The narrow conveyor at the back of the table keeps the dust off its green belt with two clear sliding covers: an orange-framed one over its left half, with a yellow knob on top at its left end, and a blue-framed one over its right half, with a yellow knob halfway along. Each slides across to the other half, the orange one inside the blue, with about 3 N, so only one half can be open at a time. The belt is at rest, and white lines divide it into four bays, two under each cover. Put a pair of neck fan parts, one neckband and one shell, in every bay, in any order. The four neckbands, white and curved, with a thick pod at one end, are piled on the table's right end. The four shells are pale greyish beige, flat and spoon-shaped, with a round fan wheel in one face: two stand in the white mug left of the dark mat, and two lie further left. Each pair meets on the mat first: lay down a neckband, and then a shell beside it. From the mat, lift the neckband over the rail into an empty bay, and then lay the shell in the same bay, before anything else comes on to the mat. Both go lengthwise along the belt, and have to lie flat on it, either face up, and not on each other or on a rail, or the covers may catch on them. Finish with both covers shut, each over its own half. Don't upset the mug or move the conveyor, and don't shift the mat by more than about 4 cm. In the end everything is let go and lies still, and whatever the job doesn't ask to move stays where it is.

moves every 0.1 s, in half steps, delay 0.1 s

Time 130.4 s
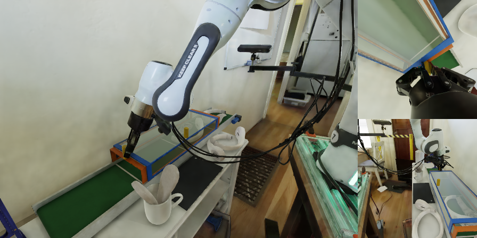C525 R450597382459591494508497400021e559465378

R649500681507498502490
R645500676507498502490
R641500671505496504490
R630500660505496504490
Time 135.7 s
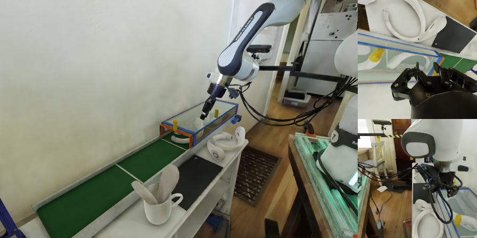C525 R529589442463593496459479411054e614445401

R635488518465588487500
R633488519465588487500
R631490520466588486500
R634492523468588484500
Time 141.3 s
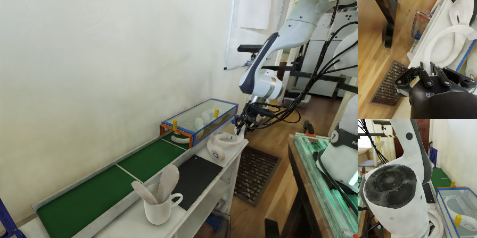C525 R581618452473596492404475515029e625457412

R510434487
R507458480494504499490
R506470478493504500490
R504476479493506500490
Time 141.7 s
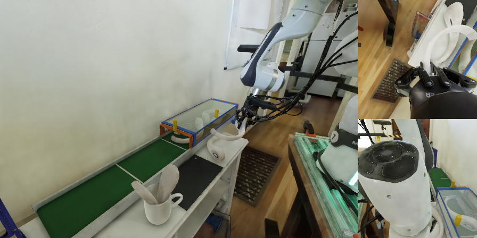C525 R581611453474596493404475514029e624451407

R505474484496506501490
R504476489
R504478492
R501486494
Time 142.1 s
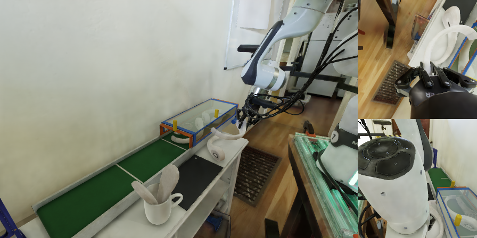C525 R582609451473596491405475516029e624449406

R500494497
hold
R498504501
R497506502
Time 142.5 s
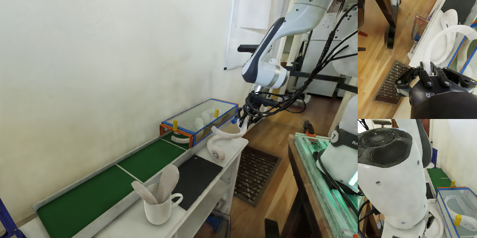C525 R582607450474596491405475517029e624447403

R498506504
R498506504
R498506504
R498506504
R498506504
R498506504
R494484492500496500490
R489462483503494500490
R463440465510474500490
R444420450517454499490
R428422429523432497490
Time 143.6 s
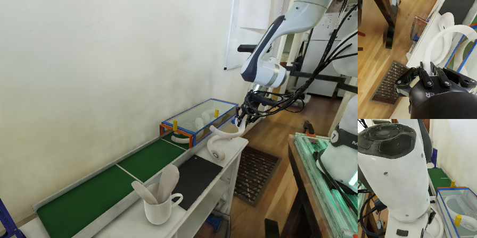C525 R577604448473596491404474511029e623446402

R424434414529418495490
R428452409532410493490
R433468413537404492490
R434480417538400491490
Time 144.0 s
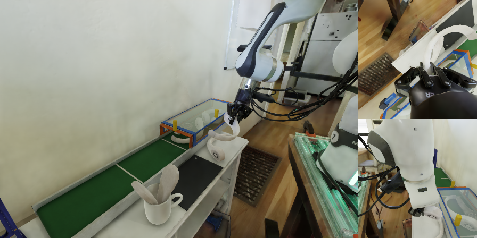C525 R563596437475596492408473472029e618440393

R434484424538398491490
R434486430538396491490
R433486435538394491490
R434486440538392491490
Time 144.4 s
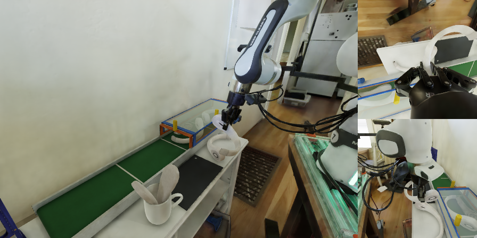C525 R550595424481598496433484428029e609438388

R432486441537392492490
R429484441534390492490
R427482440531390491490
R423482443530390490490
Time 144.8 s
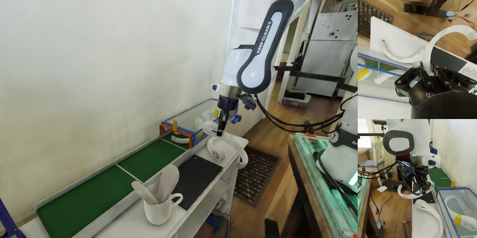C525 R540596413487599501479498402029e598437382

R417482445529390488490
R417484445527390487490
R417486445525392483490
R416490446524392482490
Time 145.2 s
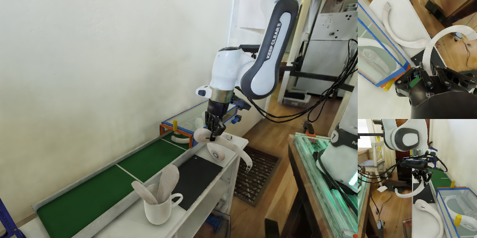C525 R528594402490599507532510406029e591437376

R413496446521392481490
R409504441520394480490
R405514435517396479490
R398526429516398478490
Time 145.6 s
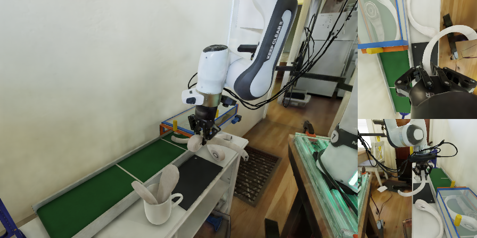C525 R516593392494599513576513436029e585438371

R394536427513400477490
R396562433511408479490
R399584441511414479490
R419606456509440486490
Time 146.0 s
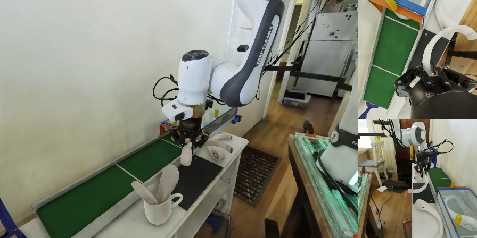C525 R503597381497598517597507478029e576444370

R434618470506462491490
R456608486504478495490
R470592500503486498490
R476570505503490500490
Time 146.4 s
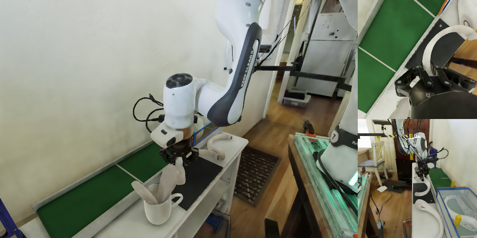C525 R496612375500598518600501496029e564455372

R480554503502494503490
R482532499502494506490
R485518497502494506490
R489508496502494506490
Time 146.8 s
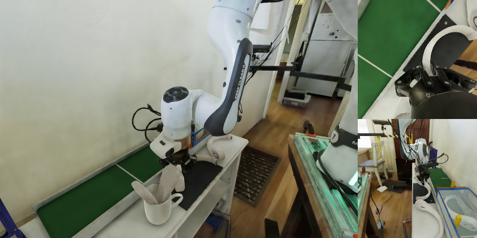C525 R496620376501598519600499497029e559461373

R489504496501494504490
R491502494499494506490
R491502494499494506490
R491502494499494506525
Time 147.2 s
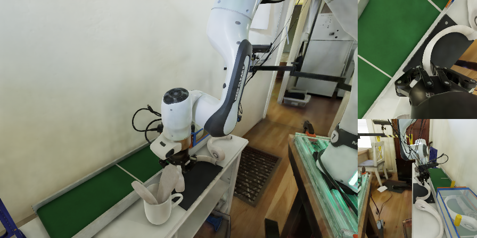C525 R496620376501598519600499497029e558462373

R492502496501494504525
R492502493501494504525
R494502495501496504516
R496502495500498503506
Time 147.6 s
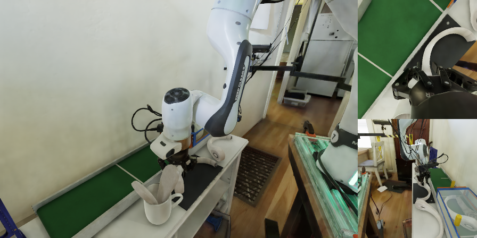C525 R495620376499598519600501499051e558462373

R500502497
hold
R503502500
R504502499
